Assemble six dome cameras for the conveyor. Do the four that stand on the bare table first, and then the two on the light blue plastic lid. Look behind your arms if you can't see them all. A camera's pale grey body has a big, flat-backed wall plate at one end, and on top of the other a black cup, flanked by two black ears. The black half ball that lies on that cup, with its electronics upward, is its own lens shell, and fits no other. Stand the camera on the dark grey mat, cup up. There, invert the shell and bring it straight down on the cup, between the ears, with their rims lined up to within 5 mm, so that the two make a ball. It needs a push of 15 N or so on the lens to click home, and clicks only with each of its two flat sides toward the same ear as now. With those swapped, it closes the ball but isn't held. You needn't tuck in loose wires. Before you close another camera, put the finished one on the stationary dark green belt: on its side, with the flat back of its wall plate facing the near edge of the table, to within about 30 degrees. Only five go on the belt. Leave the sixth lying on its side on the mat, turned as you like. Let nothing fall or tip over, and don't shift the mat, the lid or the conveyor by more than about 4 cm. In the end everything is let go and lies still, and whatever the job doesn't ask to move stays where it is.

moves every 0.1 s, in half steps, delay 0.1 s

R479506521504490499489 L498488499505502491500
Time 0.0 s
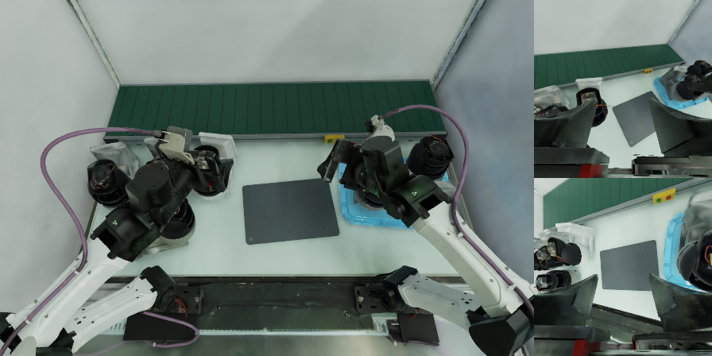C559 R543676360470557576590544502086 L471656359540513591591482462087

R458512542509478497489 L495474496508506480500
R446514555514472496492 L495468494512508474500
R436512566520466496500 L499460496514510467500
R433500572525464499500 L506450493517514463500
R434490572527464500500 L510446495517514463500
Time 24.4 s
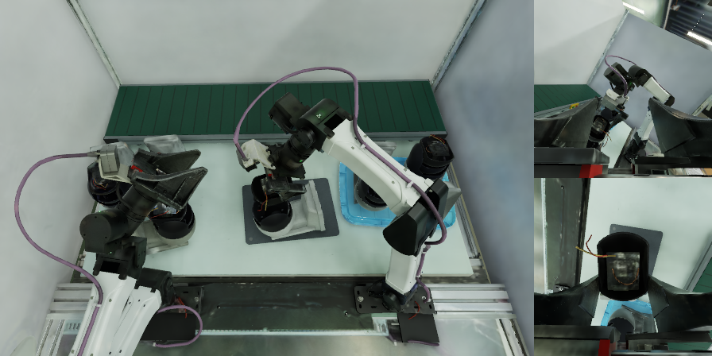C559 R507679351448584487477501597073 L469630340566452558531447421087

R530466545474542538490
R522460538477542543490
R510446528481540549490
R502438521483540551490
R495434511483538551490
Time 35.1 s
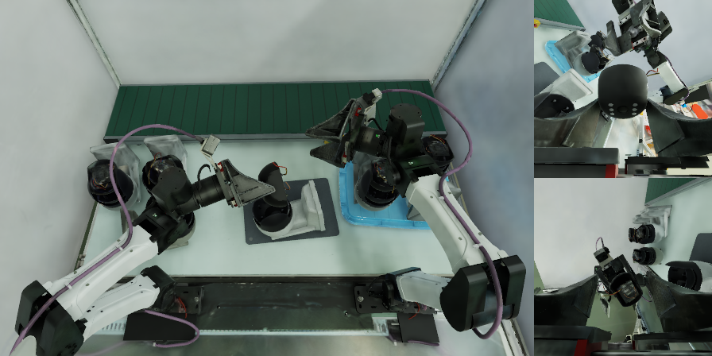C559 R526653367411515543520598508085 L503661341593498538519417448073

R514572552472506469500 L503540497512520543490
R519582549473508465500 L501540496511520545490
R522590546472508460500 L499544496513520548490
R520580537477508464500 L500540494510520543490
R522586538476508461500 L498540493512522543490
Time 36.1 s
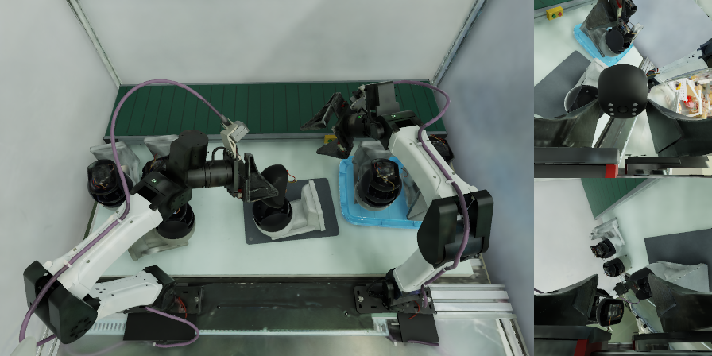C559 R530677385427556540551583477085 L503667345590535526543441432073

R505508497498498493500 L495546494516526559490
R505506497500498494500 L489552495517526561490
R505506497 L485554493516524563490
R502506499 L481552492516524563490
R501506498 L481548494516524563490
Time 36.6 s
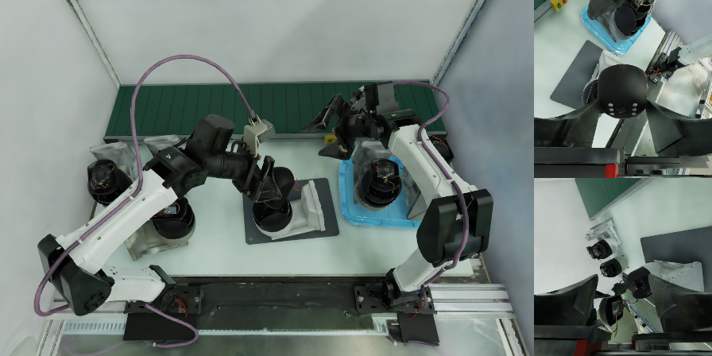C559 R531678385429559539554581476085 L505671346579558521548464420073

R500504500 L478546496516524563490
L478546496516524565490
L476546495516524565490
L475546494514524565490
L472544496514524565490
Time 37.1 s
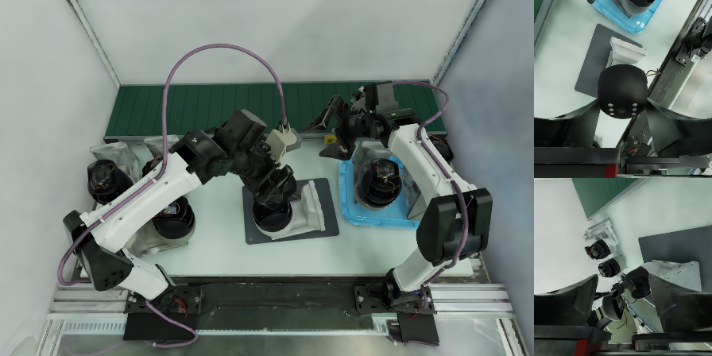C559 R532679385430560539555580476085 L505675348560577522546489412073

L471540498516522565490
L472532496510518551490
L470530495510518551490
L468530497511518553490
L474524496510516545490
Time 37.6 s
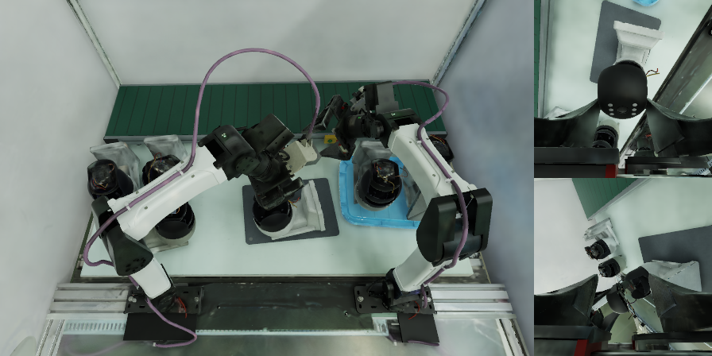C559 R532679385430560539555580476085 L504680349539589525537510408073

L478522491504512535490
L474518490499508525490
L475510493497506518490
L480508492495506515490
L482510490496506513490
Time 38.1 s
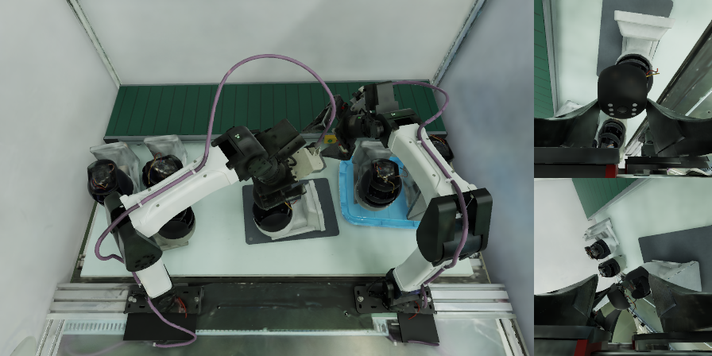C559 R532679385430560539555580476085 L503681350529591528532518407073

L484510491494504513490
L488510492495502509490
L493508494496502505490
L499504498
hold
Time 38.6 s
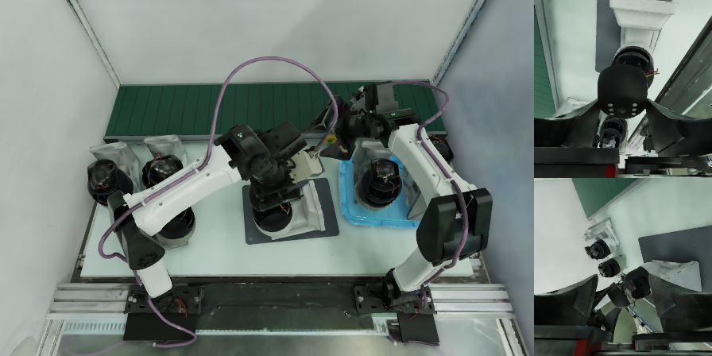C559 R532679385430560539555580476085 L501682349525594525529518406073

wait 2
L506510502501504498490
L508522507501506498490
L508522507501506498490
L509516505
L509504505
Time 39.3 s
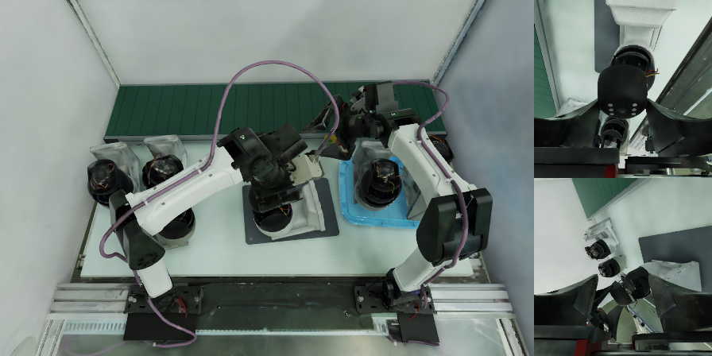C559 R532679385430560539555580476085 L501685349523594524526518405073

L509502505
L506510502
L506520502
L504526499
L504520499
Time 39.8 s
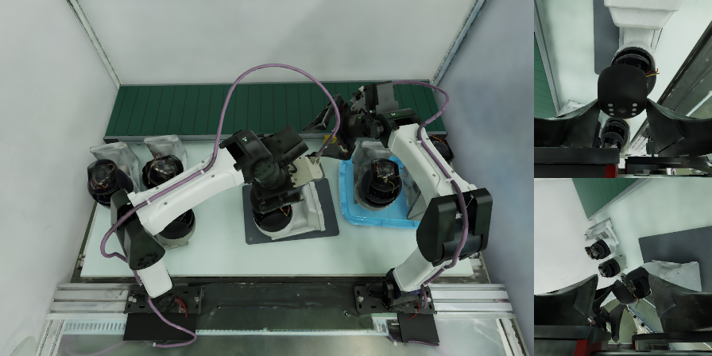C559 R532679385430560539555580476085 L501688349523594524526518405073

L506510500502500492490
L506498500503500490490
L506488500503500490490
L506486500503500490490
L506486500500500492490
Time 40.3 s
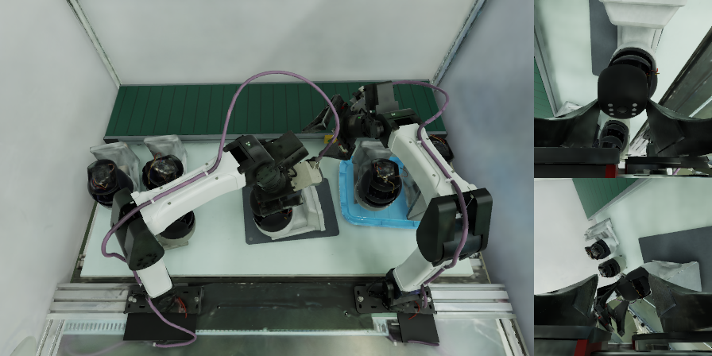C559 R532679385430560539555580476085 L501691349522595524525518405073

L506486493500500492490
L507488485498500493490
L506488481498500493490
L505492476497500495490
L504494480
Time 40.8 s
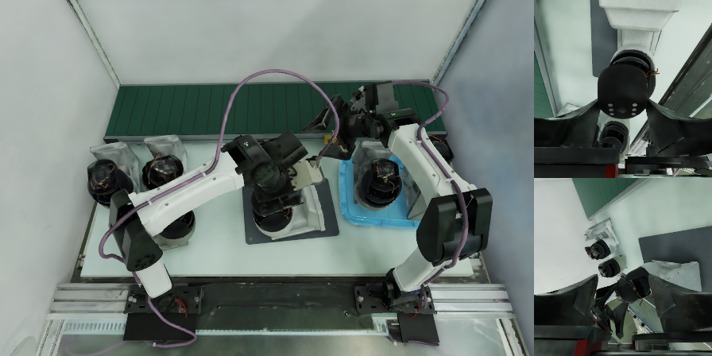C559 R532679385430560539555580476085 L502690349525594524525518405073

L503496484
L501498490
L500498492
L500498492
L500498492
L500498492
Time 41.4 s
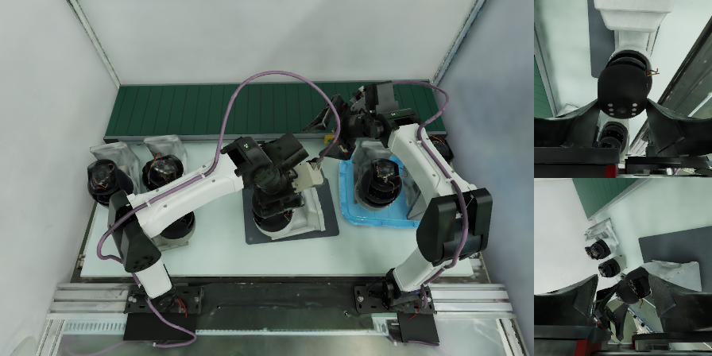C559 R532679385430560539555580476085 L503690347526594524525517405073

L500498494
L499500496
L499500496
hold
hold
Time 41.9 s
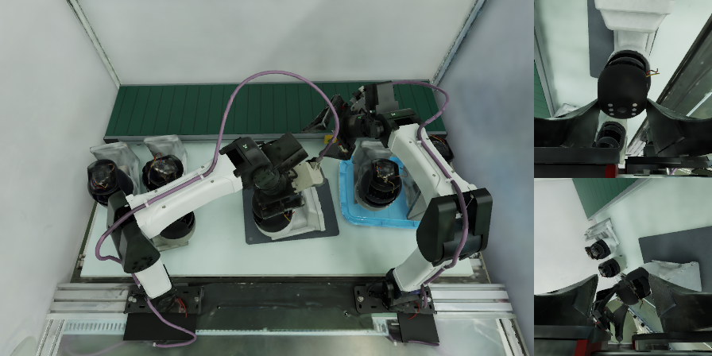C559 R532679385430560539555580476085 L503689347526594524526517405073

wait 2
L498504499
L496510499498502499490
L496512501494502500490
L497510503490504497490
L501506511487504496490
L501508511485506495490
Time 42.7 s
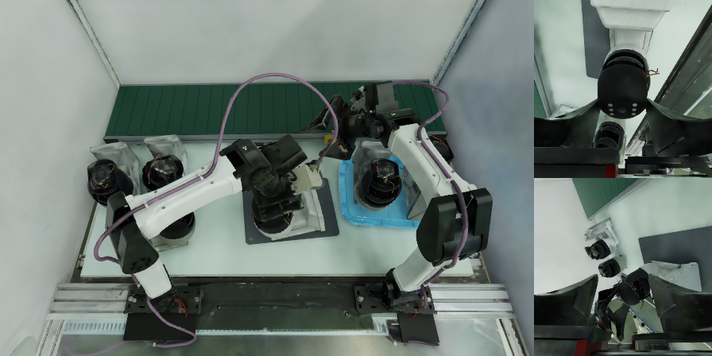C559 R532679385430560539555580476085 L502691345527594520525513404073

L500510515484506497490
L499512516484506497490
L501516517482508499490
L501520519482508499490
L501518517485508502490
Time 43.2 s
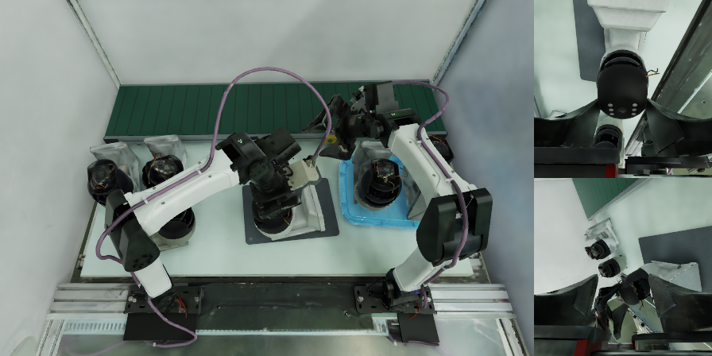C559 R532679385430560539555580476085 L502691346531594512525504403073

L502516513491506502490
L503510509495506503490
L503508509495506503490
L503508509495504503490
L503508509495504503490
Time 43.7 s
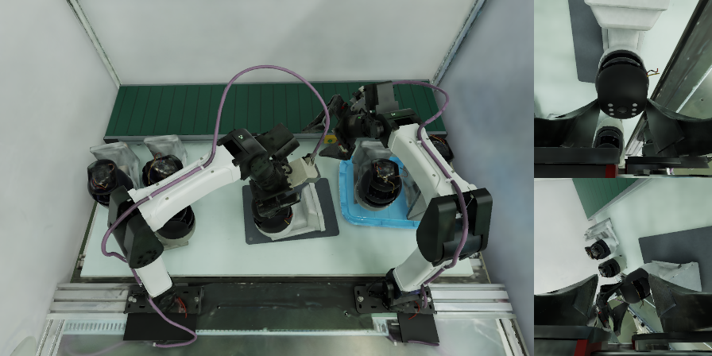C559 R532679385430560539555580476085 L502692346531595508524500403073

L502508509
L498506508
L496502505
hold
hold
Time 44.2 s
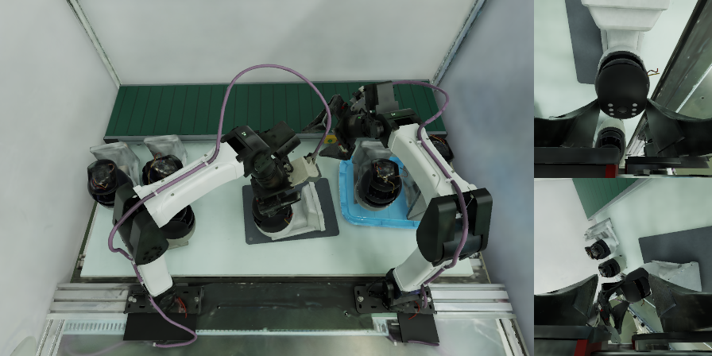C559 R532679385430560539555580476085 L502694347531595505522498403073

hold
hold
L500500500502500501514
L500500500502500501514
L500500500502500501514
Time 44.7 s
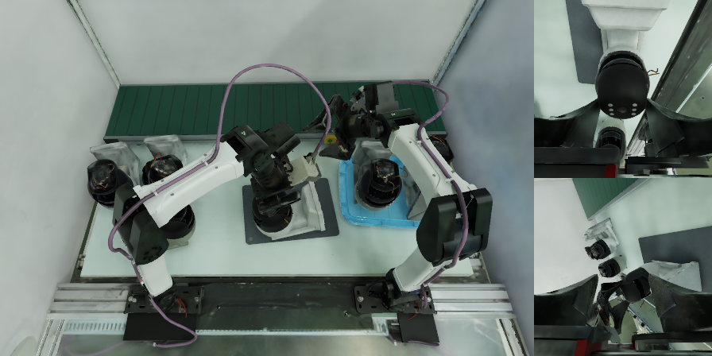C559 R532679385430560539555580476085 L502693347531595505522498403079

hold
hold
hold
hold
L493476502
L487450502
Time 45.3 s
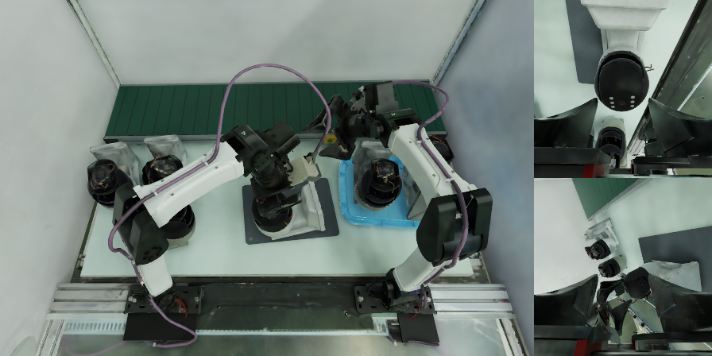C559 R532679385430560539555580476085 L502693347531595505522498403086

L487452500
L488470498
L485502495496500507460
L485508495496500507460
L490508499496500505460
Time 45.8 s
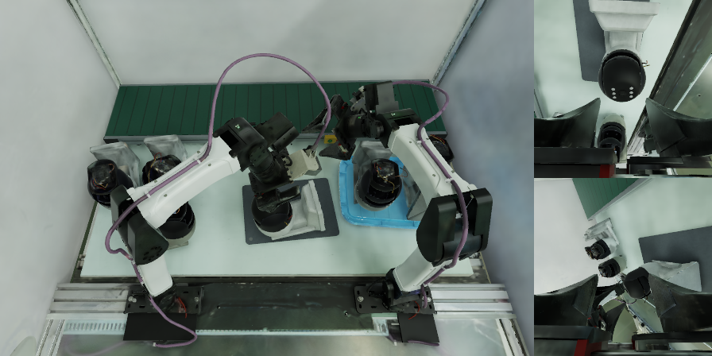C559 R532679385430560539555580476085 L502686347532594507522499402062

L493506502499500504460
L495506503499500502460
L497506503499500502471
L498506501499500502494
L499504502
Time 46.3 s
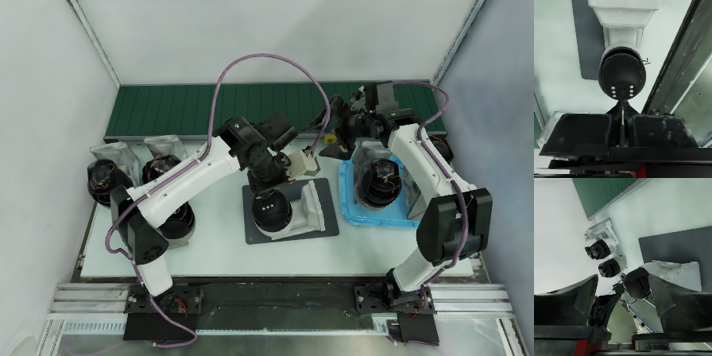C559 R532679385430560539555580476085 L501686347531595506522499402000

hold
hold
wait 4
L498504499
L496510499
L496514499
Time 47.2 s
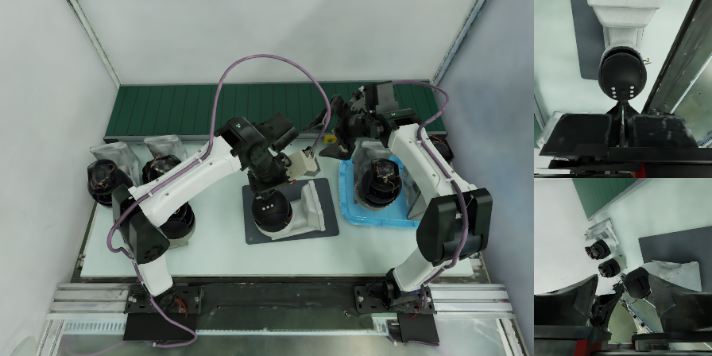C559 R532679385430560539555580476085 L501687347530595505522499402000

L496516499
L499512502
L503506505504500493500
L503504505506500493500
L505502506507500492500
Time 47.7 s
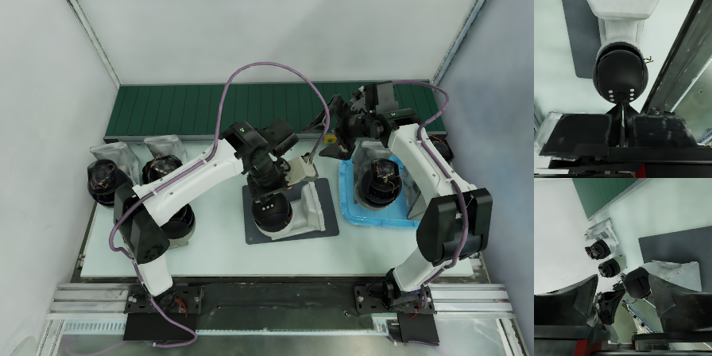C559 R532679385430560539555580476085 L499692347527596503522497403000

L505498504507500492500
L506498502507500492500
L508502502507500492500
L508502502505500491500
L508508500504500493500
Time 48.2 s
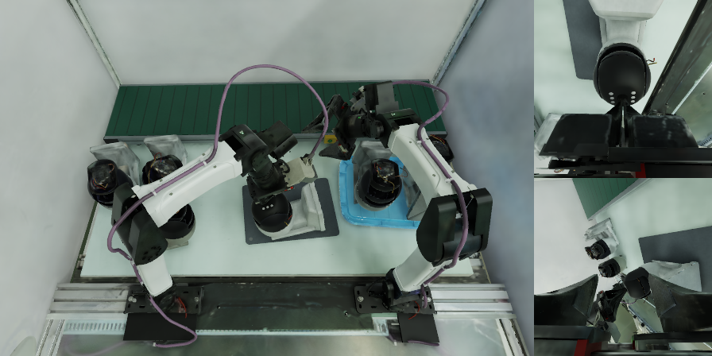C559 R532679385430560539555580476085 L499694347528596504522498403000

L509514498504500495500
L509516498504500495500
L509520498
L509526498
L509528498
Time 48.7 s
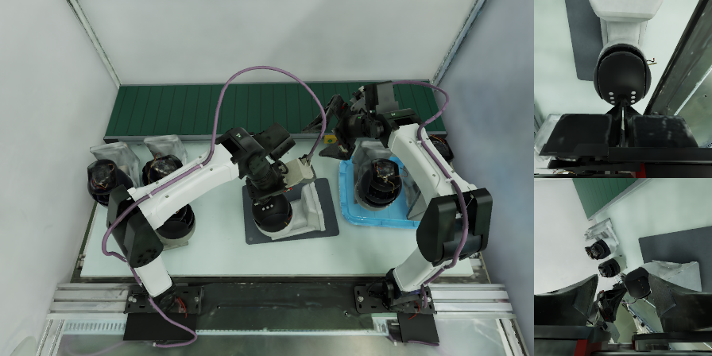C559 R532679385430560539555580476085 L499694347530595506522499403000

L509532498
L509536498
L509538498
L511542497
L511548497
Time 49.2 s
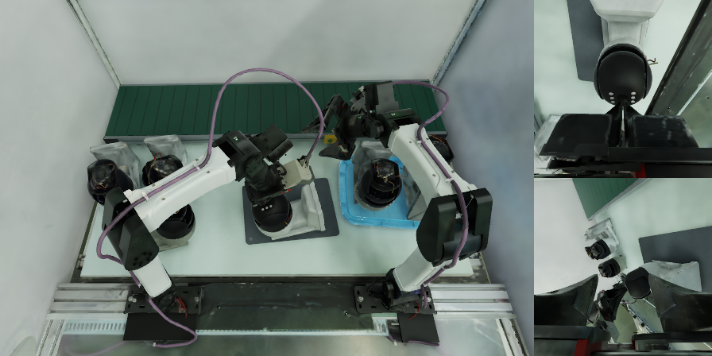C559 R532679385430560539555580476085 L499695347531595508522501403000

L511550497
L511550499495500503500
L513550500494500505500
L513550500493500504500
L500500500500500500500
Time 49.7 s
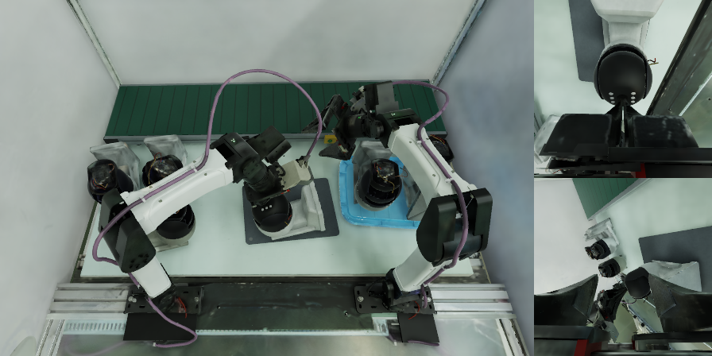C559 R532679385430560539555580476085 L499695347533594509522502403000

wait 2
L503502497
L485478500498494499540
L467456505498486499540
L463448506497484497540
R499506489498494491490 L442456514497474495539
R498514479495488482490 L426470511496466493535
R498516472495486475492 L421478507496464493523
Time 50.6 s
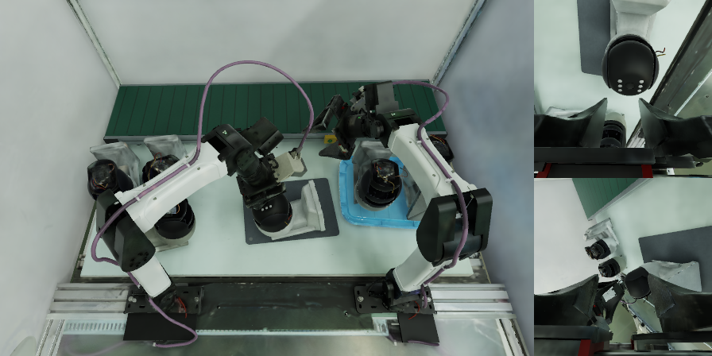C559 R532678384430560538555580476080 L493691350531595510529501404063

R498526466493480467500 L413484503495460490500
R498538458491478462500 L416486502495460490500
R501542461491480462500 L425492500495462490500
R504544457489480459500 L425490498493462489500
R507544454490478457500 L424488496493460488500
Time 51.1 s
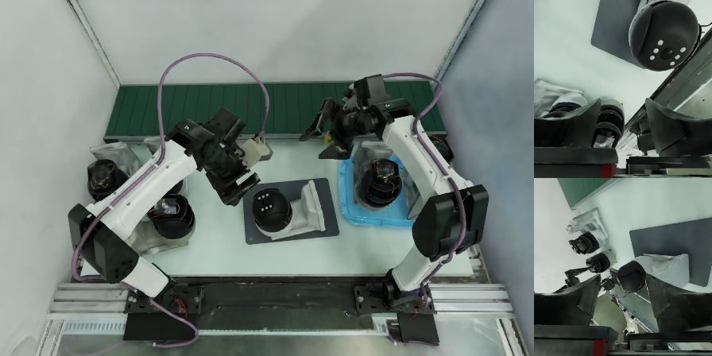C559 R530679380435570530568571481076 L475690353529594516551499414075

R510538459491480462500 L433488493493464489500
R511540457491480460500 L431484488495462490500
R512540453490478457500 L430480483495460490500
R510536459491480462500 L441484480495464490500
R511536457489478459500 L434480478495460490500
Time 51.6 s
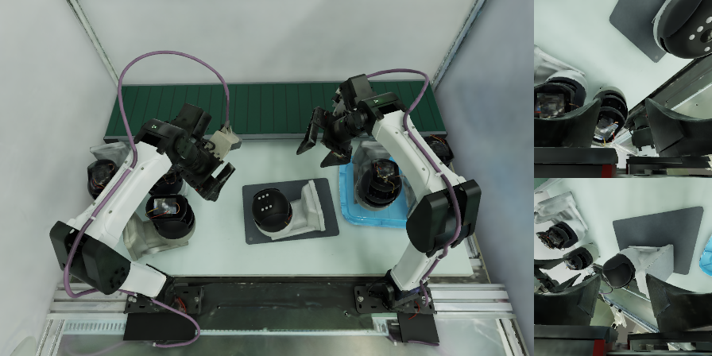C559 R529683374447582521582556488076 L460688355526594522570497429075

R514538454490478455500 L433478474495460490500
R515534458491480460500 L443482475495466490500
R513536456490478457500 L438478471494462492500
R518536455490478455500 L437476466494460492500
R520532462491482460500 L449478468494464492500
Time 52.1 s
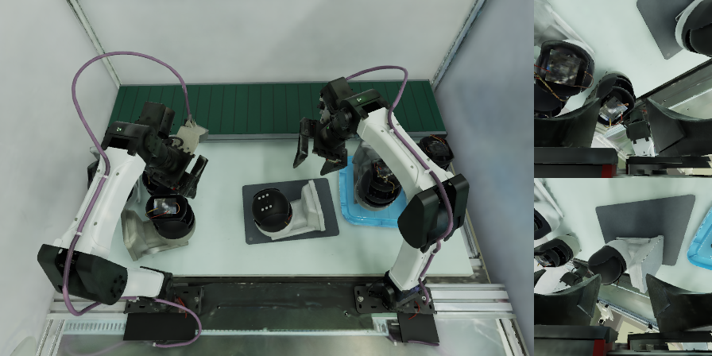C559 R528686368460591513591541496076 L446685353522594526585495447075

R519532458490480457500 L440472470496460493500
R522530454490478455500 L440466470498460491500
R520526462491480460500 L449466474500466492500
R520530456490478457500 L443464473502462492500
R524530455489478453500 L442466470502462494500
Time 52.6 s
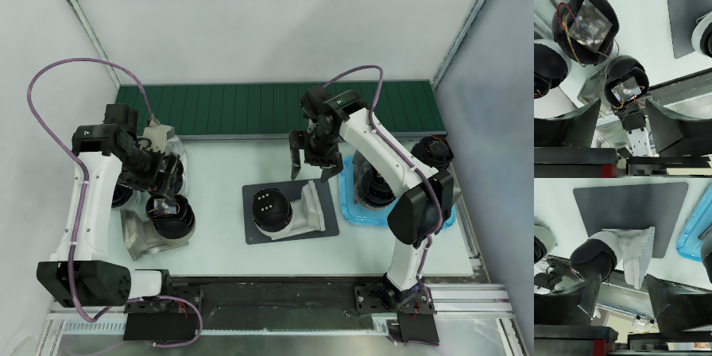C559 R527690362476597506597524506076 L432682349515595527595493471075

R524526461492480458500 L454470474502468494500
R523518471493486467500 L447482469500464494500
R527512481495492475500 L446494463498462493500
R528506490497496482500 L457498468498470493500
R526506491496496484500 L459516463495470494500
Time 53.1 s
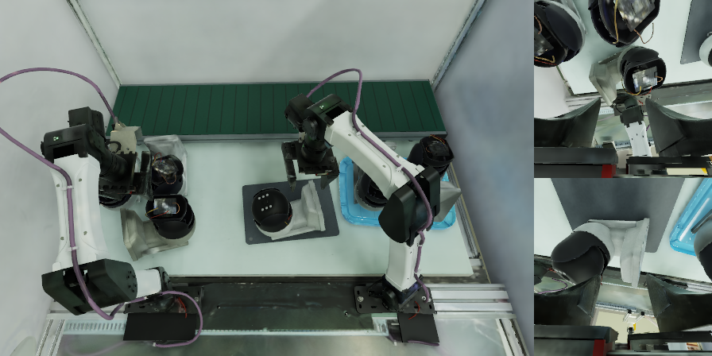C559 R527693358489599502599511513076 L419679345509596528600492496075

R521506492496496486500 L466536459492474493500
R522506490496496486500 L466546454489474495500
R519506493497496489500 L465544462493476496500
R512504493497496491500 L472536475496482499500
R507502496497498495500 L478532483499488502500
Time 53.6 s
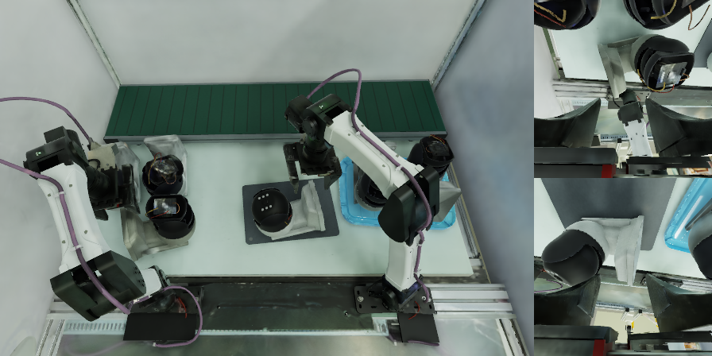C559 R529693357493600501599506514076 L411686336508598521598489516075

L481526488501490502500
L483520489501492502500
L484516491503492503500
L486514492501494502500
L488514492501494502500
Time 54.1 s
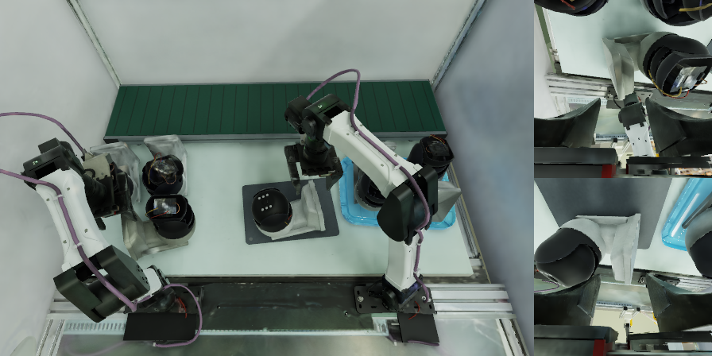C559 R530694357496600500599504515076 L408691333508598518597488523075

L488514492501494504500
L488514492501494504500
L492512493
L493506496
L496502499
